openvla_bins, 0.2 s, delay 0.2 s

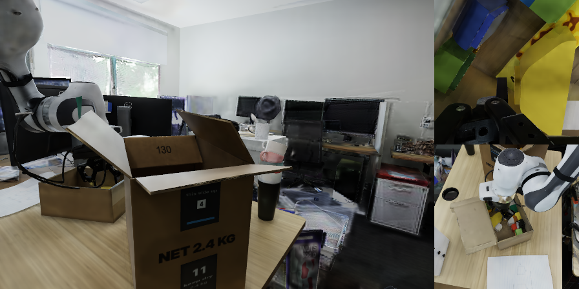R -377 143 777, 3 94 33, -90 17 -39, 59. Camera 382, 5 -98 -20

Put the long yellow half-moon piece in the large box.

129 133 131 128 128 128 172
